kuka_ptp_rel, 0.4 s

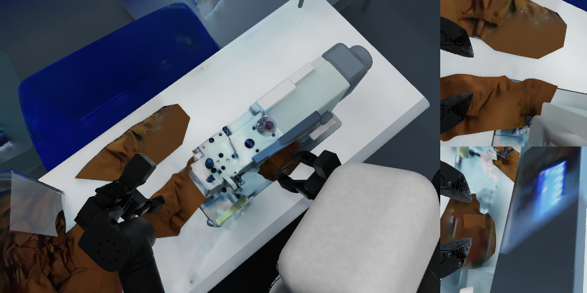R joints 51 -17 9 -140 -12 33 -13, 262 -180 61, 74 9 -67, 12 -99 0, 56. L joints -12 17 -17 -102 -51 34 -90, 427 141 60, 8 -41 -91, -98 -18 -1, 55. Camera 180 108 1071, 22 -17 -96, -62 -78 0

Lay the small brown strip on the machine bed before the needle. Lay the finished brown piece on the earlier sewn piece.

R: PTP_REL {A1 -4.30, A2 -2.90, A3 0.70, A4 3.70, A5 -3.25, A6 -0.30, A7 -1.07}
R: GRIP(47.4)
L: PTP_REL {A1 -0.70, A2 2.27, A3 -4.60, A4 2.01, A5 5.09, A6 1.94, A7 5.70}
L: GRIP(43.6)
